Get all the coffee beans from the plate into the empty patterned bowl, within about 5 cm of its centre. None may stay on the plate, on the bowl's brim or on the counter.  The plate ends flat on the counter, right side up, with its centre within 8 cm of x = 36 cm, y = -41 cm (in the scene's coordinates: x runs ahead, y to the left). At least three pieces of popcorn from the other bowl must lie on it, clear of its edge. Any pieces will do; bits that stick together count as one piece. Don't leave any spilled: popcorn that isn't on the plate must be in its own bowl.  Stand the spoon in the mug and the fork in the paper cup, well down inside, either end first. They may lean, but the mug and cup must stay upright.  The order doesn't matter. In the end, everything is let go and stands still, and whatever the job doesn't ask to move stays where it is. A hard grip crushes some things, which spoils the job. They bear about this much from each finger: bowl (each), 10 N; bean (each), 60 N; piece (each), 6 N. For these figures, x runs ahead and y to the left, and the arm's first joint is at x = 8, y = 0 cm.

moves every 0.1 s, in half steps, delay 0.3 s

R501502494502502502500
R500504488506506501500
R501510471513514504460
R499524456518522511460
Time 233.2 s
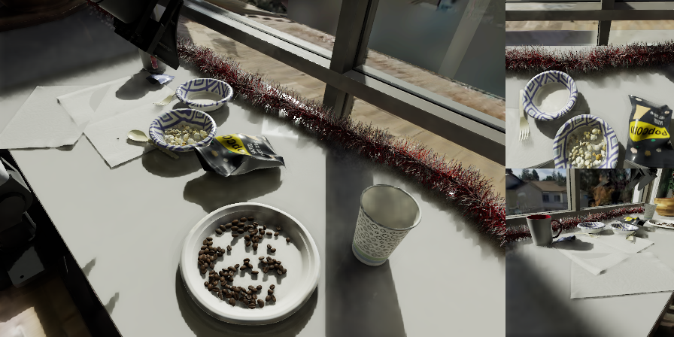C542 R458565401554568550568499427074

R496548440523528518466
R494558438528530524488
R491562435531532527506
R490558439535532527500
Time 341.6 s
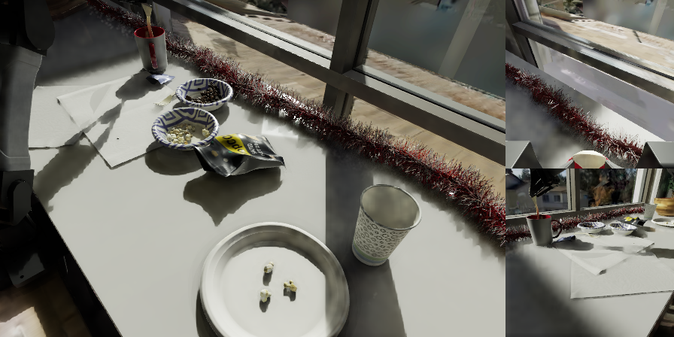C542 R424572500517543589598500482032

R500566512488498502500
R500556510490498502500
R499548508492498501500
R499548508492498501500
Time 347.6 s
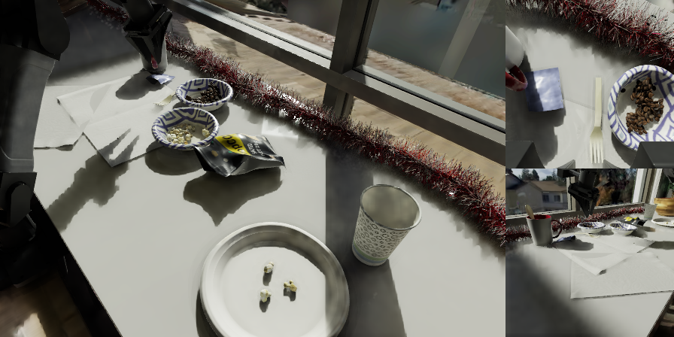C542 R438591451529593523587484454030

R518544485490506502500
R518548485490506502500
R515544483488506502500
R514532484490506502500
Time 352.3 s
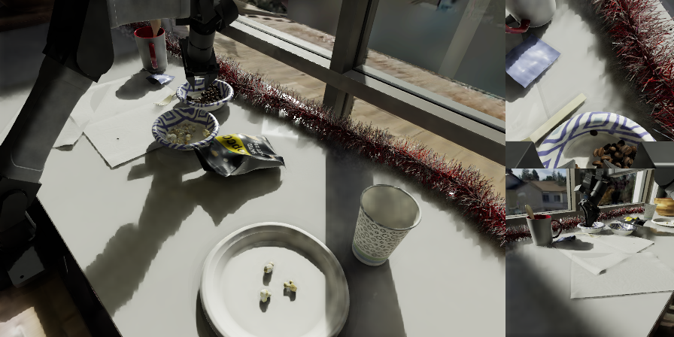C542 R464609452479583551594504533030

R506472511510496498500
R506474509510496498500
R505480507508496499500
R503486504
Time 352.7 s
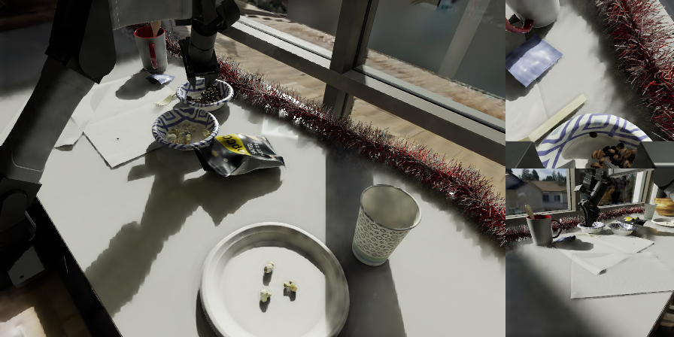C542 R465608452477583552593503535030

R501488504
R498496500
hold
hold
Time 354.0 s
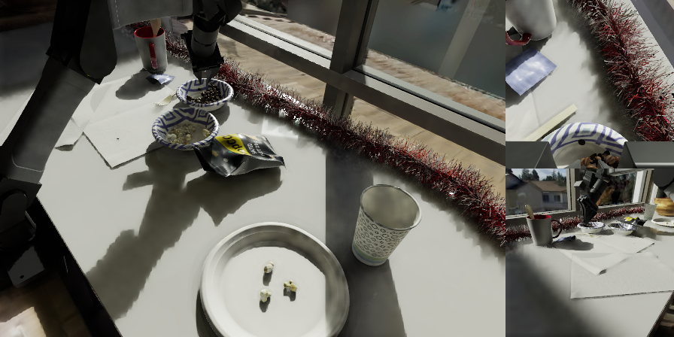C542 R467605456479579557593498537018

R483544507491502506500
R484544503491502506500
R486542500490502504500
R486532502492504503500
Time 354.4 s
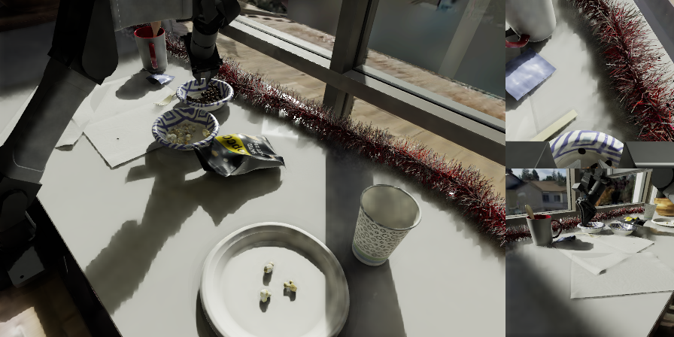C542 R466607458478579557593498538018

R486528500492504503500
R487530496492504503500
R487530494492502503500
R487528494490502504500
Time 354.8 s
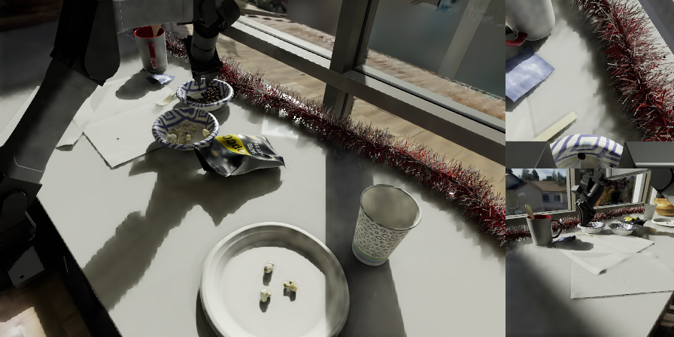C542 R465609459478579557593499538018

R489522496492502503500
R491520495492502501500
R493518495494502501500
R497516494
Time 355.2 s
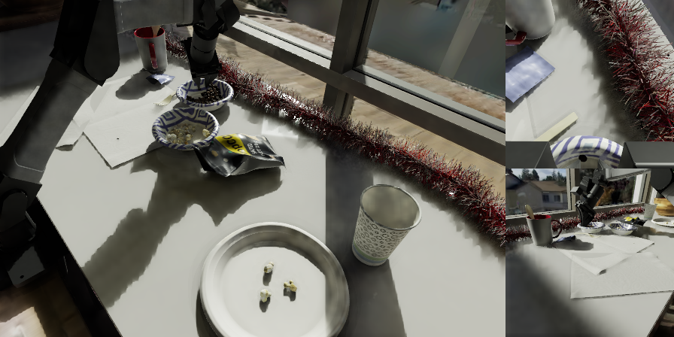C542 R465611459478579557593499538018

R502508498
hold
hold
hold
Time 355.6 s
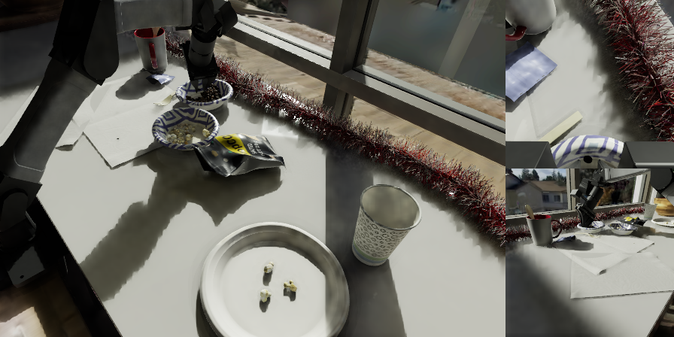C542 R463613458477581554593501537018

hold
hold
hold
hold
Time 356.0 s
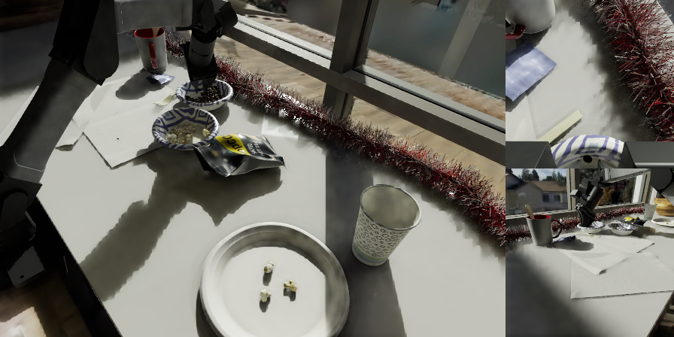C542 R464613458478581554593501537018

hold
R500496500
R500494500
R499494504
R497494507
R497494507
R497494507
R497494507
R497494507
R497494507
R497494507
R499494504
R500496502
R502496500
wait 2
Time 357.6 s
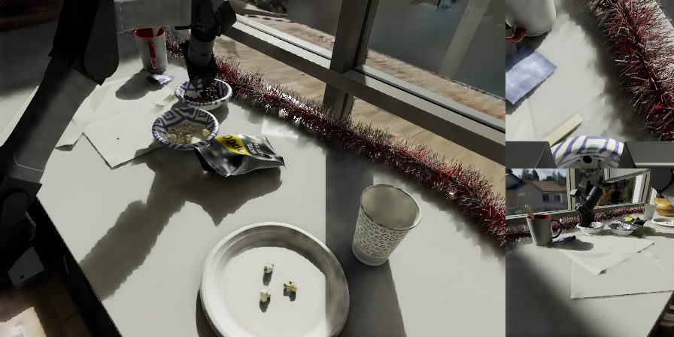C542 R463613459478581555593501537018

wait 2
R499504494498500502495
R496508490496500503495
R497508492498500502493
R497508494498500502494
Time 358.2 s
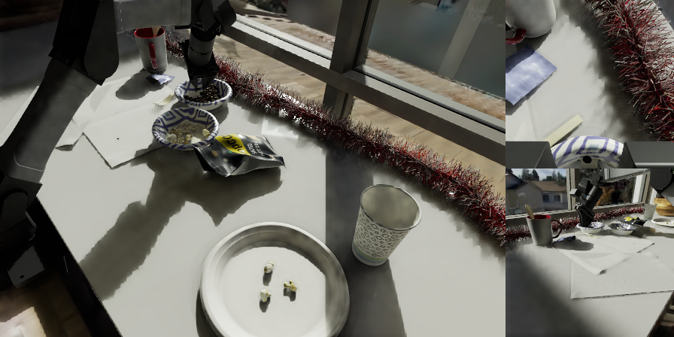C542 R463613459478581554593501537016

R497508494
R497508494498500502505
R497508494
R497508494
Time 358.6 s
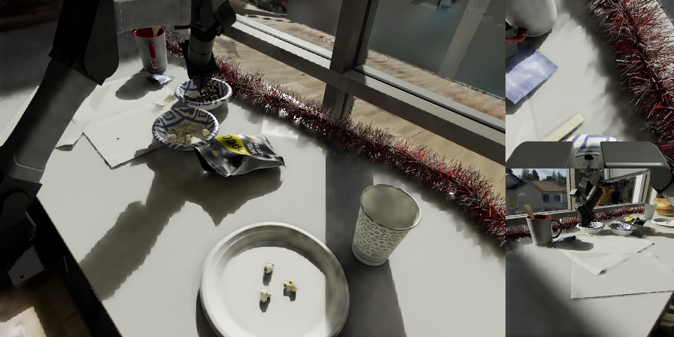C542 R463613459477581554593502537001

R497508494
R498498490500500500500
R500488488
R502482486
R504476485
R505474479
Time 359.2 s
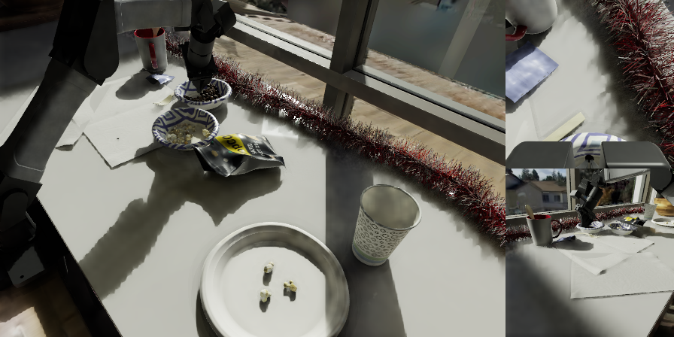C542 R462615458477581553593503537002

R507474479
R511478480
R515482483503500495500
R516480485503500495500
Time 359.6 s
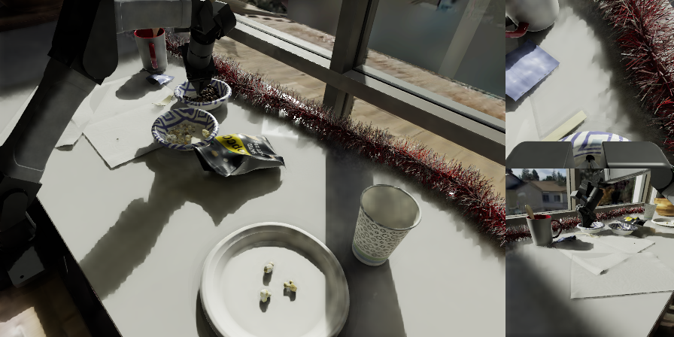C542 R462615457476581553593504537002

R516480485503500493500
R516480485503500493500
R516480485503502493500
R516480485501502494500
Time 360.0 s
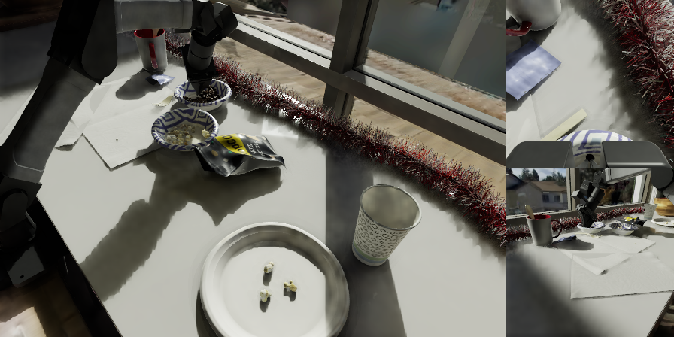C542 R462615456475581553593504537002

R516480485501502494500
R514482490501502494500
R509482492501500494500
R504482499
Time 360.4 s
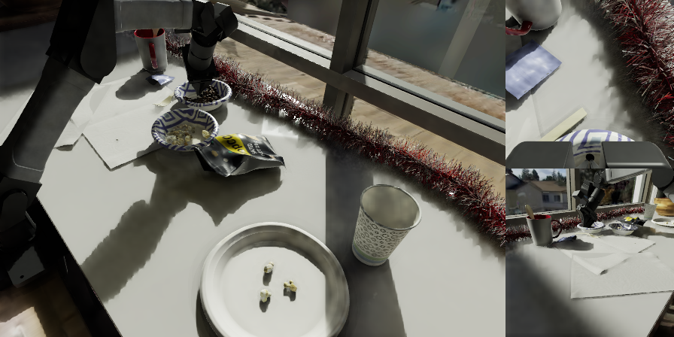C542 R463614456475580554593504537002

R497484505
R495486507
R495488507
R495494507
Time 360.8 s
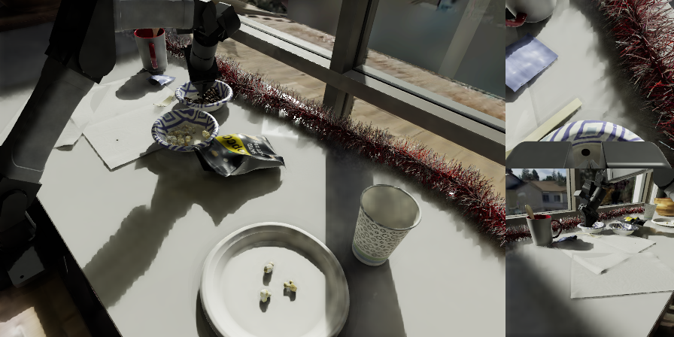C542 R465614454477582553593502536002

R495498507
R497498505
R499498504
R499498504
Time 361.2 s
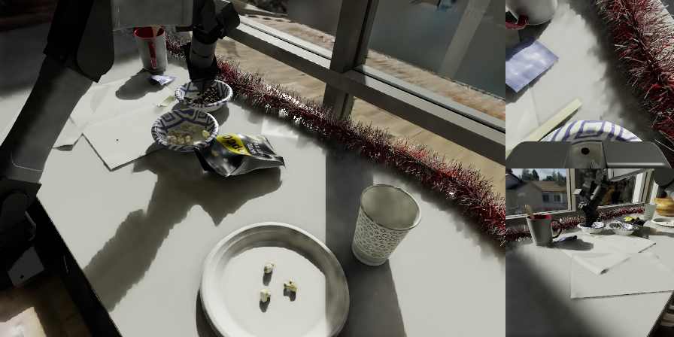C542 R465612454478581554593501536002

R499498504
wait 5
R505484505502502498500
R509472507503506495500
R510460500499512494500
R509452490495520495500
R499454482489528494527
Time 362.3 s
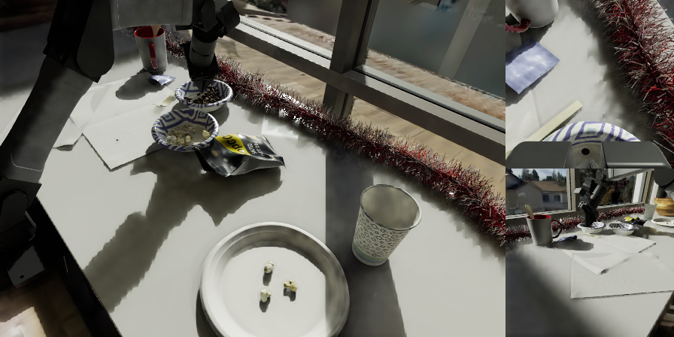C542 R465611454478581555593501537002

R491460479485536492527
R475470482480544491514
R463486482476548492500
R461504482474552492500
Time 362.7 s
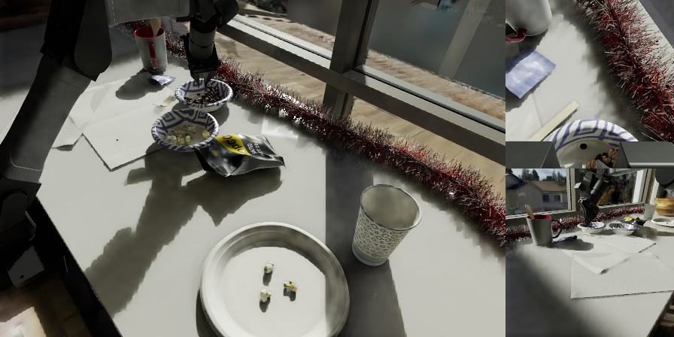C542 R465605453483582555596500530024

R463512482472556492500
R469504483476560490500
R474492488479562485500
R471500483477562485500
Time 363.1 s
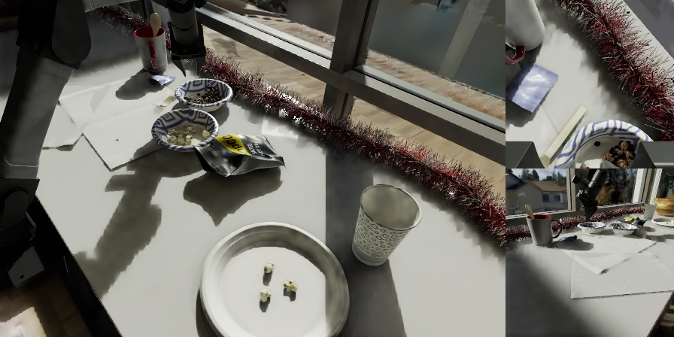C542 R459599454497586551599497512030

R470512481474560488500
R473510484478560487500
R481510493483554485500
R489524494484546486500
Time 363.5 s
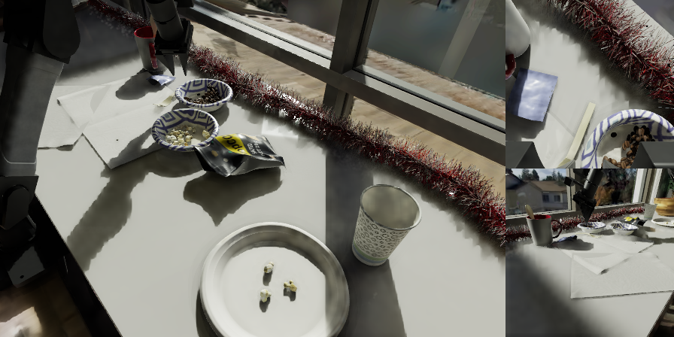C542 R451599453511591539599492489030

R490538491482540491500
R495544493485534492500
R495546493485530492500
R493542495485526492500
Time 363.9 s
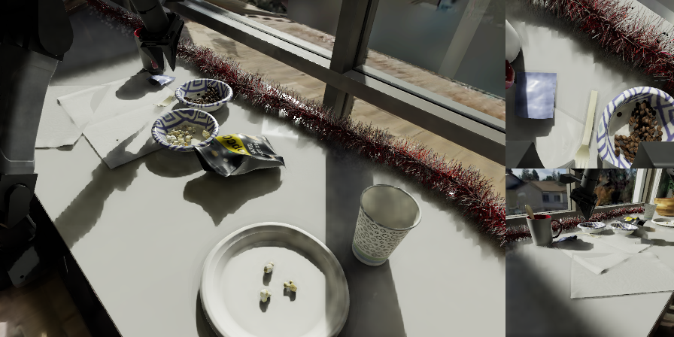C542 R445595452524593529594486469030

R495540497487522494500
R496540499489520494500
R495538495489520494500
R497538496489516496500
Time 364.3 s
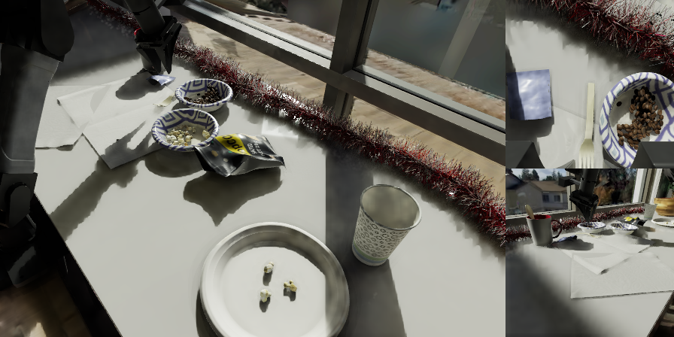C542 R443597451529593522589482459030

R500538498489512496500
R504536499489508498500
R506536499489506498500
R506536501491506497500
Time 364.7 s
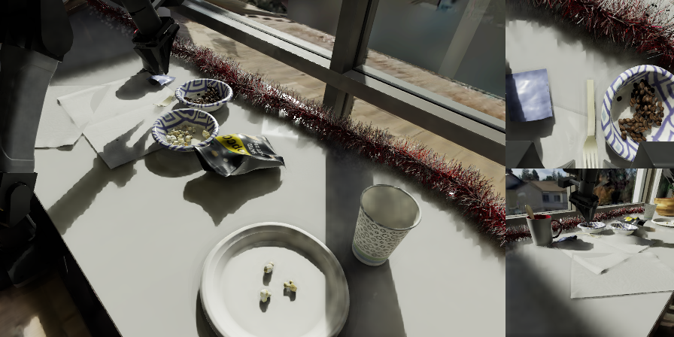C542 R441597450532593519586480453030

R506536499491504497500
R504532499491504497500
R502522500
R500512500
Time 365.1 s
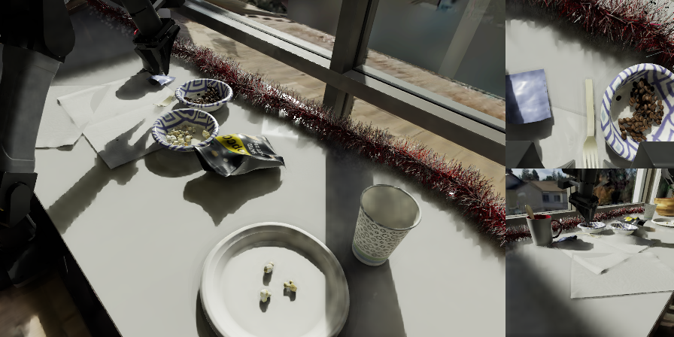C542 R442598450533593517585479452030

hold
hold
hold
R500502498506498499487
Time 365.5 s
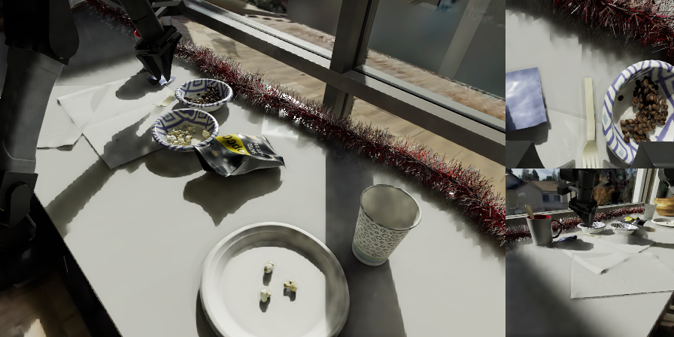C542 R442602450534593513584476452030

R502508498510496498487
R499514482515492495500
R502502477525488492500
R504488477527486492500
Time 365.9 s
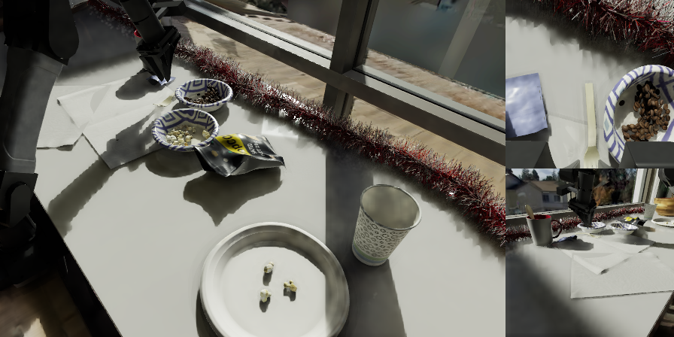C542 R443604452535593515584477451016

R505486479523486492500
R503488481514488498500
R503496481506490501500
R507496491504492501500
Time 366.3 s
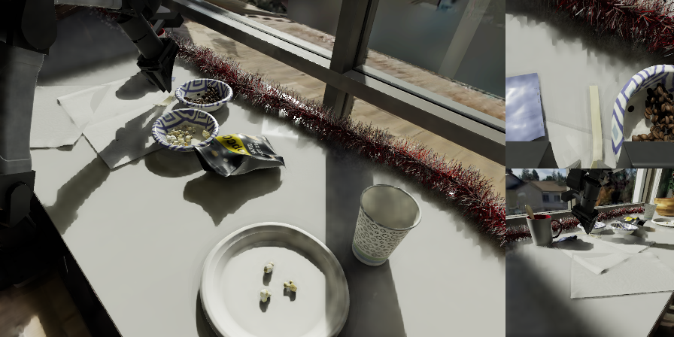C542 R443611451539588528584479451017

R507490495504494501500
R508490497504494501500
R510496496505496503500
R510500496
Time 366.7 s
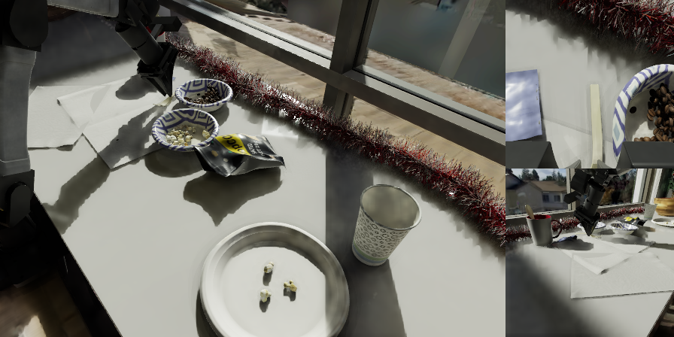C542 R443613451539586532586479453017

R507504493
R505508491
R503508491498496502500
R502510489497496505500
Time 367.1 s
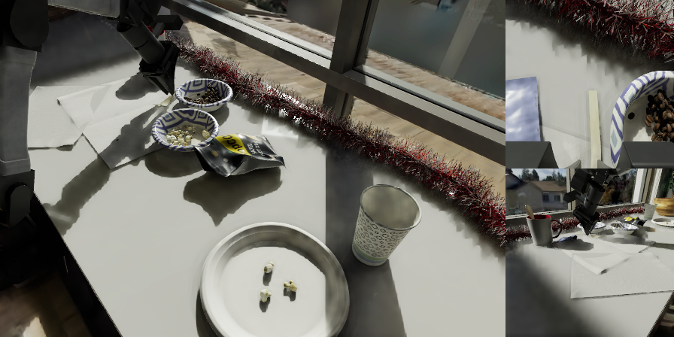C542 R445613452540585534585480452017

R502510488497496505500
R502508488497496505500
R502508488497496505500
R502508488497496505500
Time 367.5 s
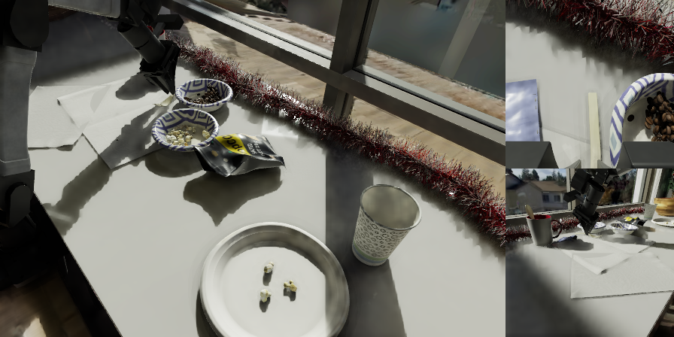C542 R445613452540585535585480452017

R500508488496496503500
R498508490
R500508490
R500508490
R500506490
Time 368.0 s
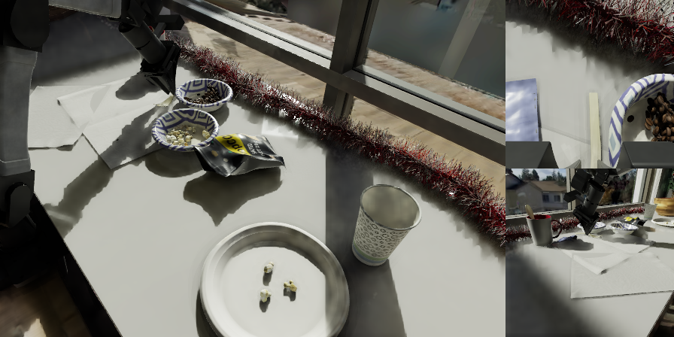C542 R445613452539585536586480453017

R499508492
R497506494
R497504496
R497506496
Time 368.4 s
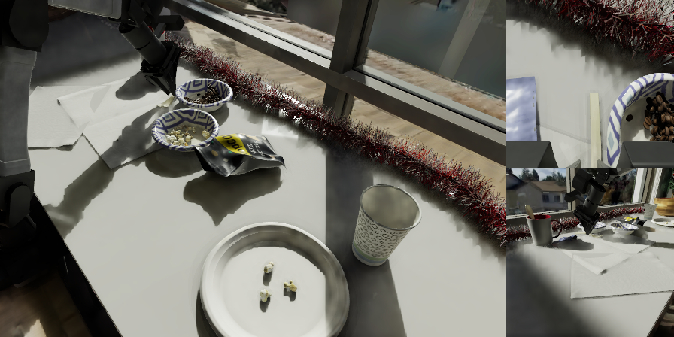C542 R445613452538585535587480454017

R497506496
R497506496
R498506498
R498506498
R498506498
R498504498
R498504498
R498506498
R498500498
R498494498
R500486498506498499500
R502476500516498497500
R504474497520496497500
R504470501522496496500
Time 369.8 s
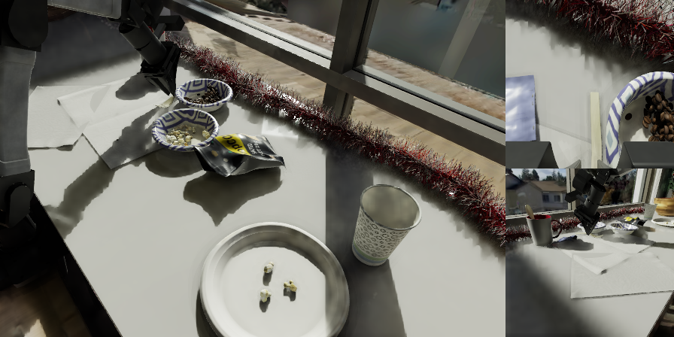C542 R445613451538585535587480454017

R503472506516496497500
R503472508512496496500
R504472512510498496500
R504472512510498496500
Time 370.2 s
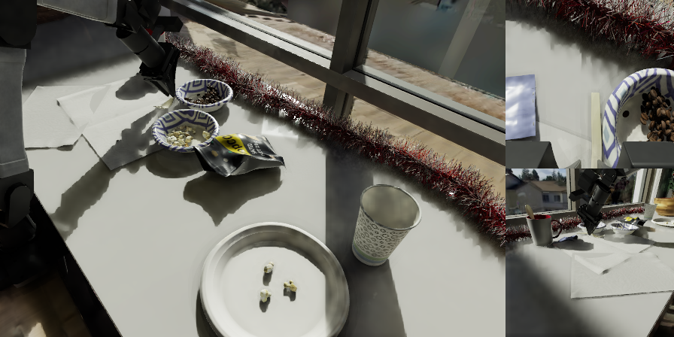C542 R446613449539582541587483453017

R504474512508498497500
R502472512508498497500
R504474512508498497500
R504474512508500497500
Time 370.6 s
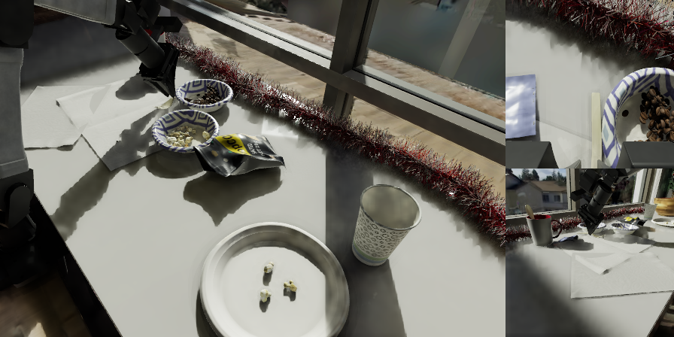C542 R446613449538582542587483454017

R504474512508500497500
R502476512508500497500
R504476510508500497500
R504482510506500497500
R501488508
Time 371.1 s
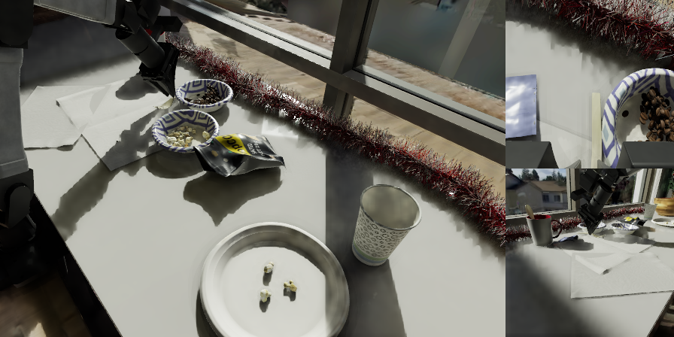C542 R445612449538582543587483454017

R501494506
R501496506
R501496506
R501496506
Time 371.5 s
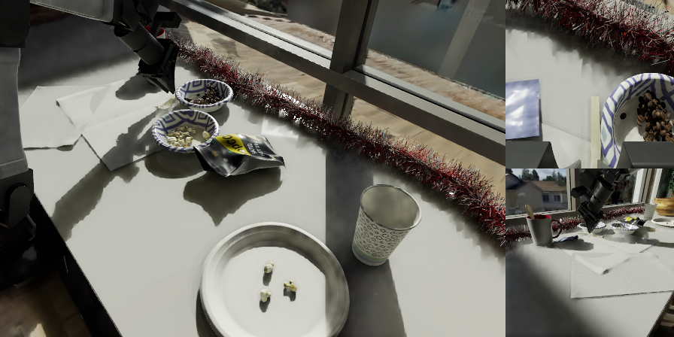C542 R446610450539581545587484454017

R501496506
R501496506
R503498504
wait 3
R497496496
R495490493
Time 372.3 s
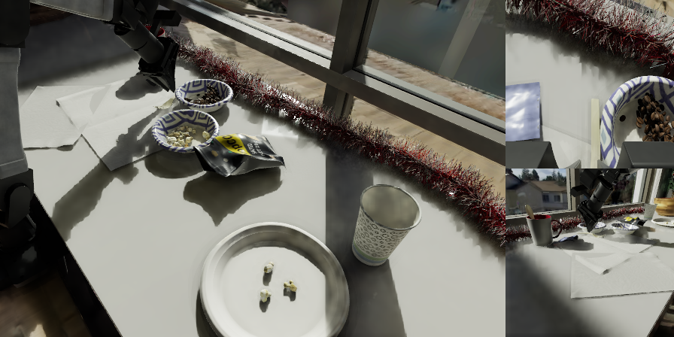C542 R446609450539580546587484454017

R490470489
R487448484500502502500
R486460478492504511526
R486480474483504521526
R485502472477506530514
R485526470471508535500
R487544468468510540500
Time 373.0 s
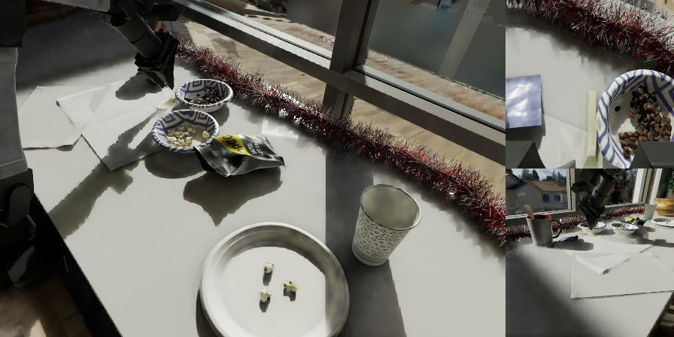C542 R444604447537584541587484454038

R484552466466510542500
R483548470470510539500
R484542474473510535500
R485546480480508528500
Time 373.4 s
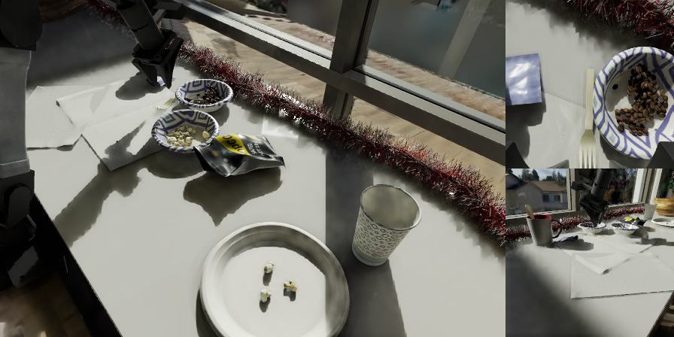C542 R442603440522595523588490454043

R488548486487506520500
R488548486490506516500
R487548484490506514500
R489546484488506512500
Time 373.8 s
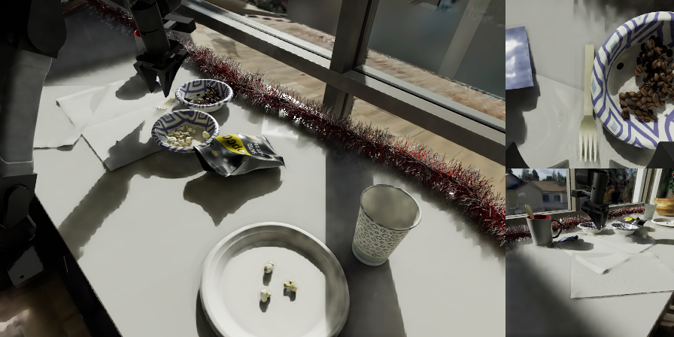C542 R441606437511598514588496453043

R489552480487504510500
R489556480487504510500
R488560478487504510500
R488554478487504510500
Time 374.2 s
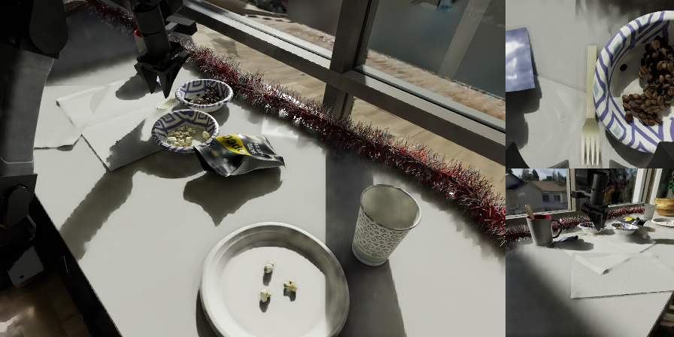C542 R441606438511598515588498453043

R488548478487504510500
R489542480489504510500
R489542480489504510500
R488540478487504510500
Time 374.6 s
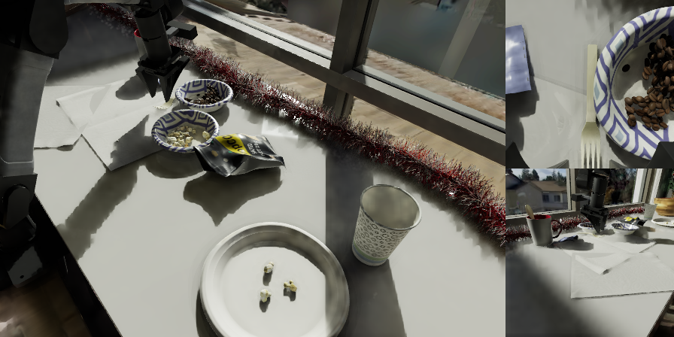C542 R441609438510598515588498453043

R491532481489504508500
R494524489493504505500
R494516491495504505500
R497508496
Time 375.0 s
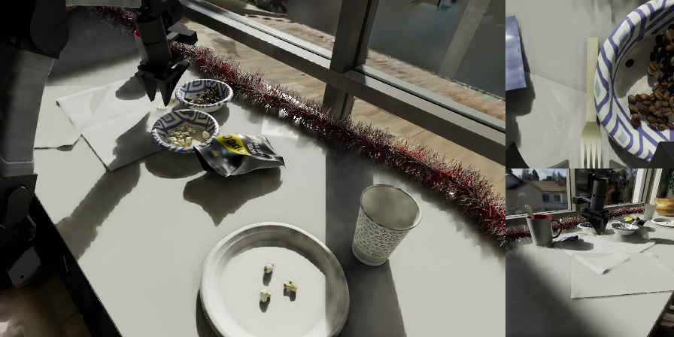C542 R441612436508599513588499452043

hold
hold
hold
hold
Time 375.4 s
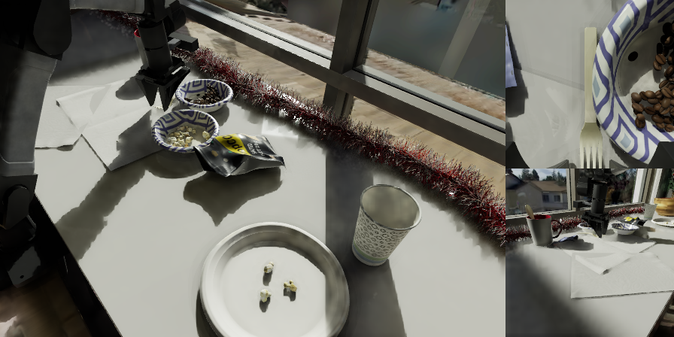C542 R440614435506599510587500450043

R500498500500498498495
R500498500500498498495
R500498500500498498490
R500498500500498500493
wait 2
